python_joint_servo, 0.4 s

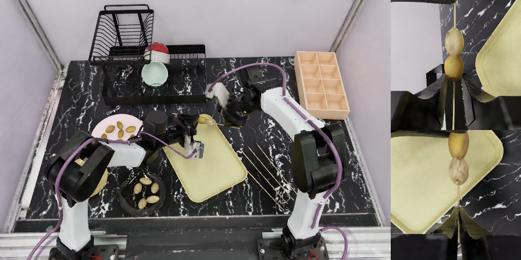R joints 14 107 84 -45 -31 -51, 384 -137 130, 19 59 -79, 95 -31 0, 1. L joints -36 114 55 41 26 80, 407 -39 116, 43 -86 -28, -40 9 -91, 20. Camera -151 -25 956, 53 -1 -85, -4 -100 -1
right.servo_j([0.247, 1.861, 1.474, -0.789, -0.541, -0.888])
right.gripper.move(0.001)
left.servo_j([-0.628, 1.993, 0.958, 0.716, 0.461, 1.391])
left.gripper.move(0.020)

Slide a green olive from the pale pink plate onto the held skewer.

right.servo_j([0.247, 1.861, 1.477, -0.797, -0.533, -0.887])
right.gripper.move(0.000)
left.servo_j([-0.628, 1.992, 0.958, 0.707, 0.442, 1.394])
left.gripper.move(0.018)
